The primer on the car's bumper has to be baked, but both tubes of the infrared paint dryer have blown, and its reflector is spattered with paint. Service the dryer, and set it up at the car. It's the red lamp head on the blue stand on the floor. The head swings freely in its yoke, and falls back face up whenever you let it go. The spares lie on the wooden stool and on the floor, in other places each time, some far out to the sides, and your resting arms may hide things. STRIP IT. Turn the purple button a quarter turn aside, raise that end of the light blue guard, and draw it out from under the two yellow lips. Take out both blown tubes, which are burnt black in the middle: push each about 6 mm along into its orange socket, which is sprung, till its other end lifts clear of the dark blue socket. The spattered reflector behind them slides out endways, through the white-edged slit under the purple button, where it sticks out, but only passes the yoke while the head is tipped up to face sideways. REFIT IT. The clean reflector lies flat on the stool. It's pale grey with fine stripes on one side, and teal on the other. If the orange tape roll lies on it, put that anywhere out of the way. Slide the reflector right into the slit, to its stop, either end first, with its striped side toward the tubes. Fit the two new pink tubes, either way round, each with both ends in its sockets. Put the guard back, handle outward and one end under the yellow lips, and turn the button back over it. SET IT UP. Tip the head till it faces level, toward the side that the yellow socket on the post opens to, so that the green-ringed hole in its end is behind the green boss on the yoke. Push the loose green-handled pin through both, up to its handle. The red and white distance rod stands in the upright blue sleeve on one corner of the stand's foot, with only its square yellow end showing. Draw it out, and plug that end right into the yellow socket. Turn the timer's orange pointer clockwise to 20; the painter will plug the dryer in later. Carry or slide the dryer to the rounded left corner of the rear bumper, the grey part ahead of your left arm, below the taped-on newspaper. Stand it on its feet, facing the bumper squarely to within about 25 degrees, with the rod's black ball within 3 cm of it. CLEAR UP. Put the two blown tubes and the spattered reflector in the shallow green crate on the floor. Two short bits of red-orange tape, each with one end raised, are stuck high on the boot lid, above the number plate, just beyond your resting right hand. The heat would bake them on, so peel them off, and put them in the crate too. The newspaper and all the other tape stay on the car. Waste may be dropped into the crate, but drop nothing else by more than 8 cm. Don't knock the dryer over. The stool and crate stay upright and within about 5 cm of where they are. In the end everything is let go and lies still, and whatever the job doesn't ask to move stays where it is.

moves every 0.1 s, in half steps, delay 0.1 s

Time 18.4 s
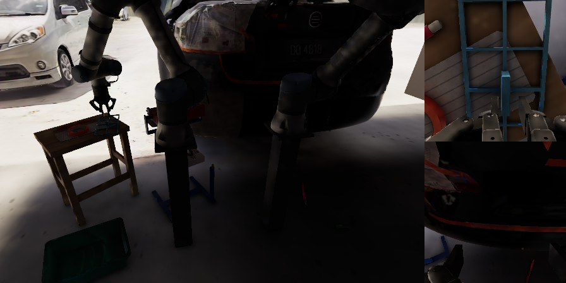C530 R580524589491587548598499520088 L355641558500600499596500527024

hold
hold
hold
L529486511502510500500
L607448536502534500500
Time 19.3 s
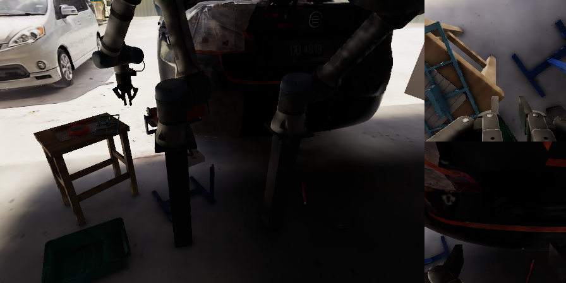C530 R580524589491587548598499520088 L391626565501600500599500488024

L683454483502558498500
L695452477502562498500
L589480486500528500500
L524496497500508500500
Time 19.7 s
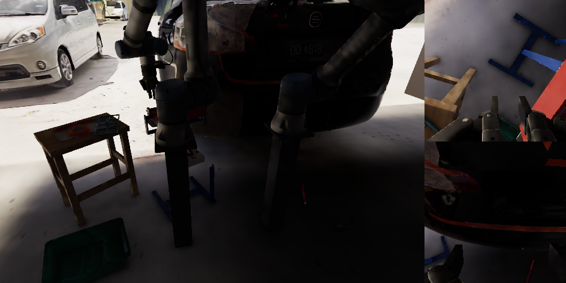C530 R580524589491587548598499520088 L422617563502600501589499455024

hold
hold
hold
L554500484500518500500
L668504436500556502500
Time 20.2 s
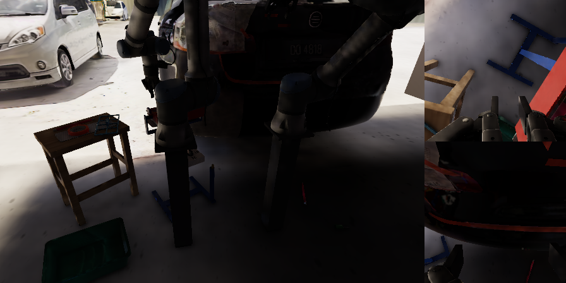C530 R580524589491587548598499520088 L425617562502600501588499452024

L758512381500592502500
L688512405500570502500
L616514426500548502500
L539506471500518502500
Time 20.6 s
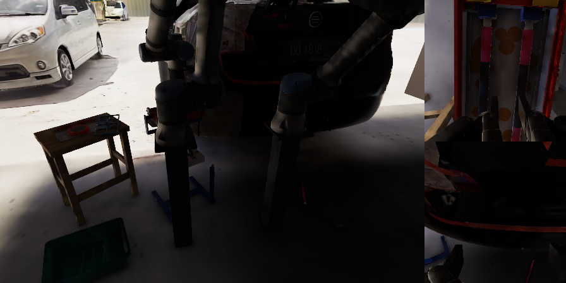C530 R580524589491587548598499520088 L458619547501600500561499421024

L533504476500514502500
hold
hold
hold
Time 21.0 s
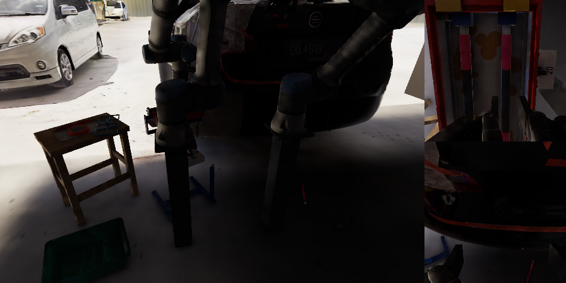C530 R580524589491587548598499520088 L462619543500600500556500417024

hold
L500512500
L500524500
L500534498498500498500
L500534498
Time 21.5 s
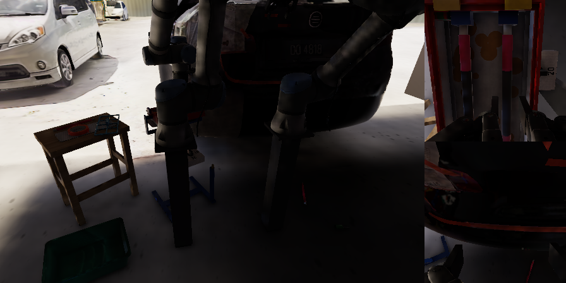C530 R580524589491587548598499520088 L462622544500600500556500417024

L502534498
L502536500
L502534500
L502534500
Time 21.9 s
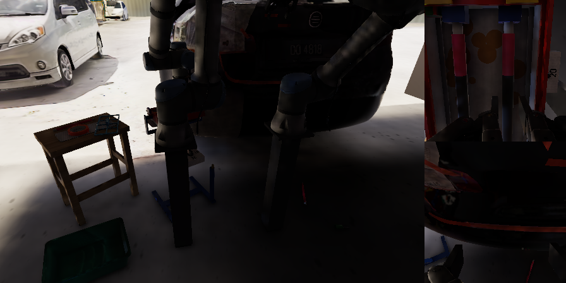C530 R580524589491587548598499520088 L462629544501600499556499417024

L502522500
L502512500500500498476
L500502500500500498476
L500500498500500498476
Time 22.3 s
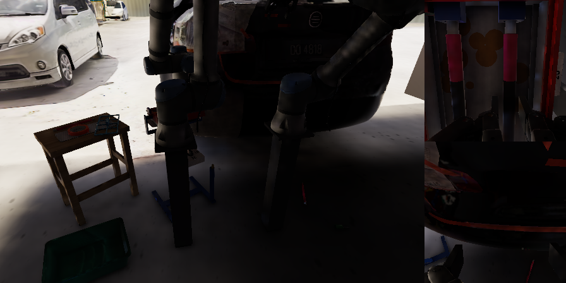C530 R580524589491587548598499520088 L462631544501600499556499417018

L500500498500500500487
L500500500500500500487
L500500500500500500487
hold
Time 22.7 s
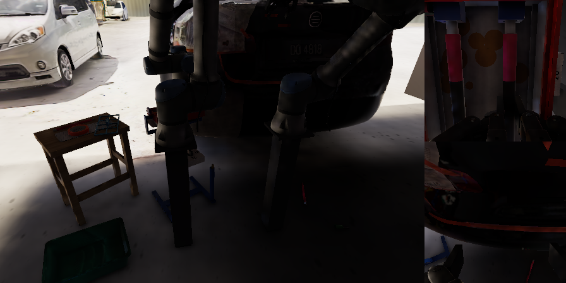C530 R580524589491587548598499520088 L462631543502600499556498417013

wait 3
L498500498
L496500496
L493500495
L491500495
L496500496
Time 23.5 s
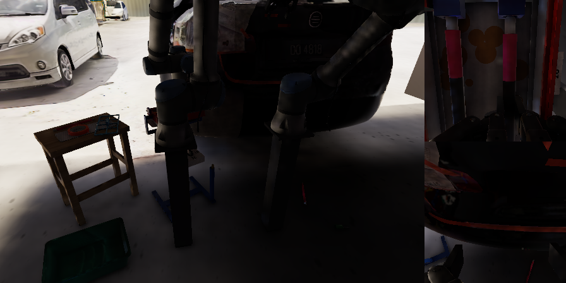C530 R580524589491587548598499520088 L462631543502600499556498417013

hold
L502494498504500496490
L500486498507500489490
L500480498510500485490
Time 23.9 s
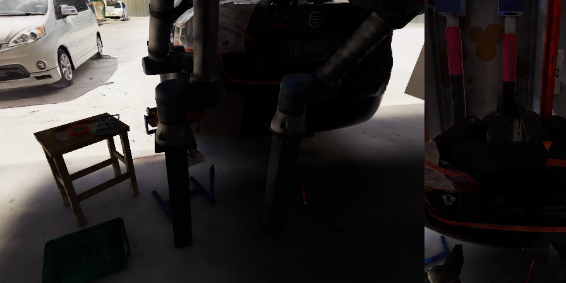C530 R580524589491587548598499520088 L461630542504600501556499417013

L500480500510500483490
L507484505509500487490
L511486509507500489490
L517488510507500491490
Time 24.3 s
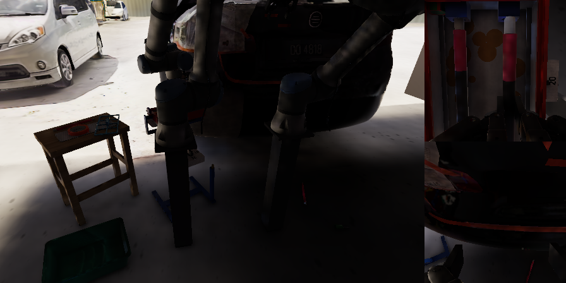C530 R580524589491587548598499520088 L462627543513599506556498417013

L515488510507500491490
L511480507505500493490
L504474504
L500466502
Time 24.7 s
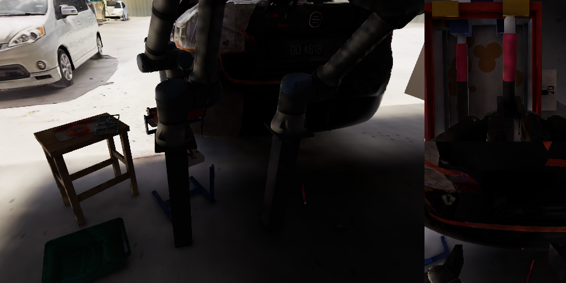C530 R580524589491587548598499520088 L464624544517598510556498417013

L500466502
L500466502
L500476502
L500476502
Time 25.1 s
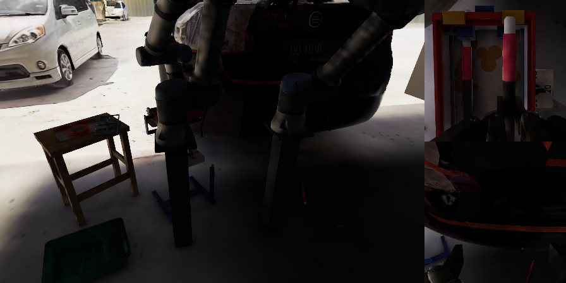C530 R580524589491587548598499520088 L464619544517598510556498417013

L500474500
L500466502
L500466500
L500466502
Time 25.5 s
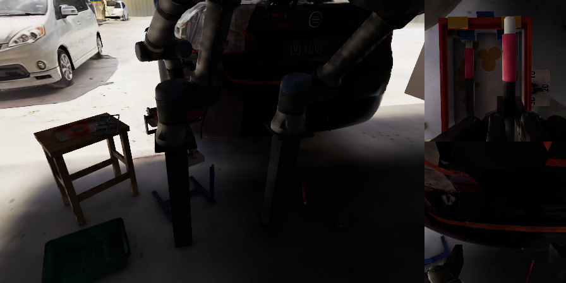C530 R580524589491587548598499520088 L464614544517598510556498417013

L500476500
L500488502
hold
hold
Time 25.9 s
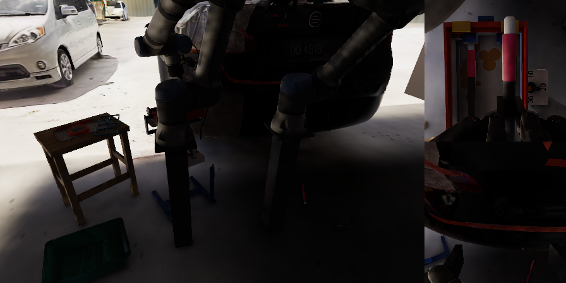C530 R580524589491587548598499520088 L464610544517598510556498417013

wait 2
L485494508500496502490
L441482531500482504490
L374464559501464508490
L302448580501444510490
L233438580504428514490
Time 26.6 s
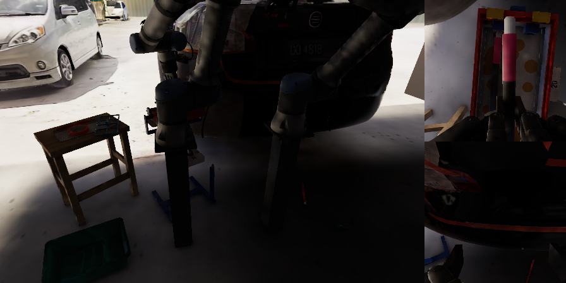C530 R580524589491587548598499520088 L446605553511598513570501428013

L308458549503448510490
L274458529503442510490
L219456505501430512490
L242462502501438512490
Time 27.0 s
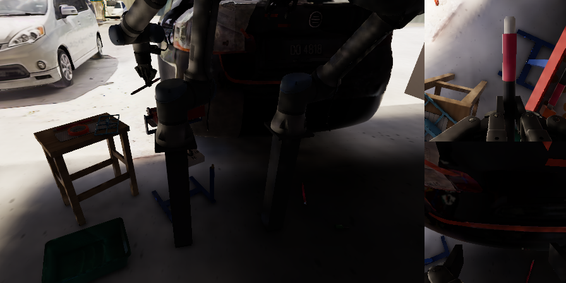C530 R580524589491587548598499520088 L400595561498599517592508462013

L234472465501436512490
L203474422504428514490
L227474425503434512490
L252486392503438512490
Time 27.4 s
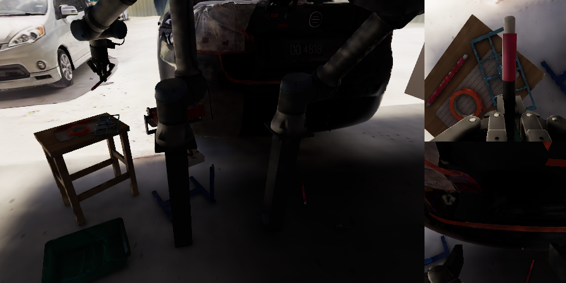C530 R580524589491587548598499520088 L356591553485598515599516499013

L248492358503434512490
L271492370501442512490
L317500364501450510490
L341502360501454510490
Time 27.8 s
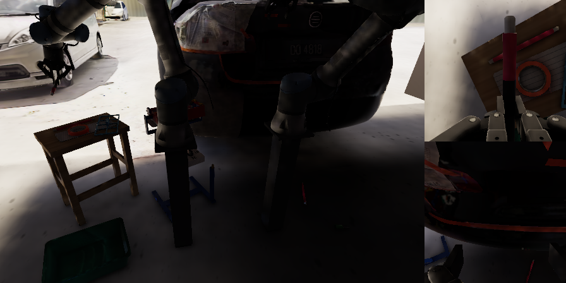C530 R580524589491587548598499520088 L315589532473596509591522534013

L313502327503444512490
L390506386501466506490
L451504445500484502490
L490502485
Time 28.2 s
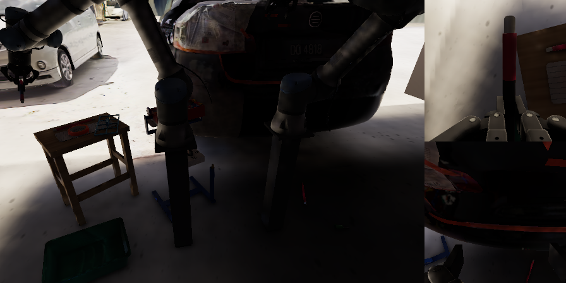C530 R580524589491587548598499520088 L290589509467594502578526556013

hold
hold
hold
L497516492500498500490
L486560469504486498490
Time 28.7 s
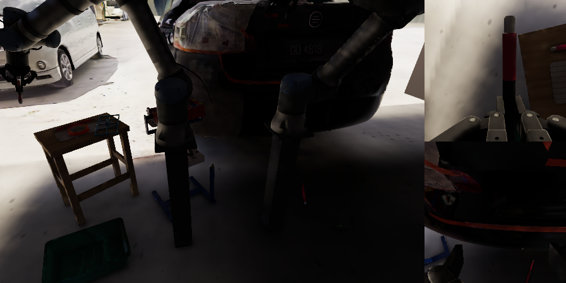C530 R580524589491587548598499520088 L289590508467594502578526557013

L474624437505472493490
L472690401509456489490
L483742373510444485490
L507786350512432482490
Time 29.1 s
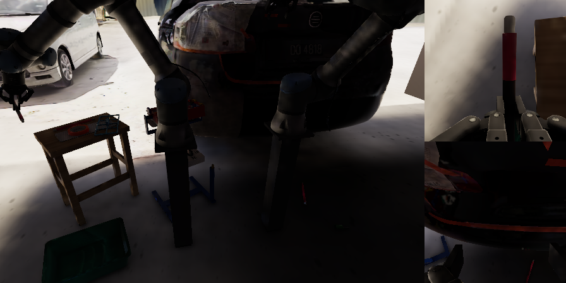C530 R580524589491587548598499520088 L285613495471596500567521572013

L514696398509454489490
L538710395509450489490
L569736383511440487490
L564712396509446487490
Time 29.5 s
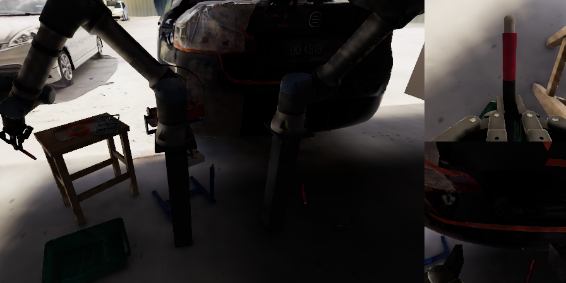C530 R580524589491587548598499520088 L291661471481598497534509594013

L590706407509446487490
L617714412509442489490
L610694421509446489490
L620670442507450489490
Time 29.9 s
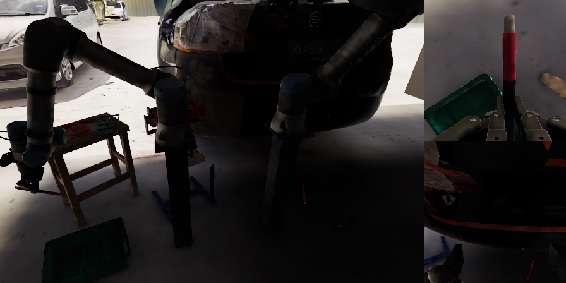C530 R580524589491587548598499520088 L310700454490599497499503600013

L635662452507448489490
L685704446508432485490
L663658469507444487490
L629614487505458489490
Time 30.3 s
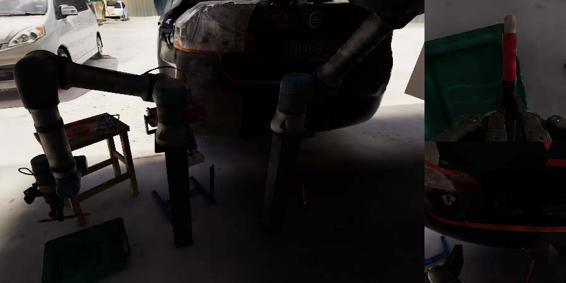C530 R580524589491587548598499520088 L332725447496600499470500595013

L584568494501474494490
L538530500500488498490
L510508501
hold
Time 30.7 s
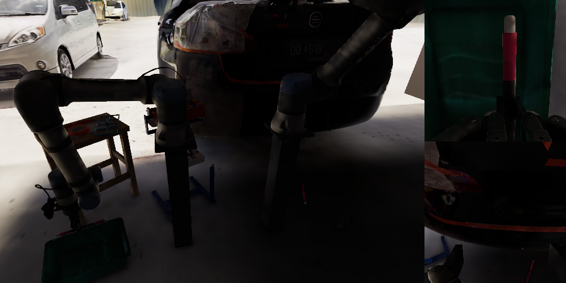C530 R580524589491587548598499520088 L346736446500600500455500589013

hold
hold
L502502500502500500514
L500500500500500500509
L500500500500500500509
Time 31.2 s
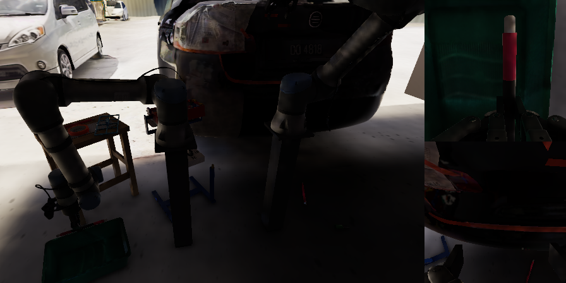C530 R580524589491587548598499520088 L346737446500600500455500589020

hold
hold
hold
hold
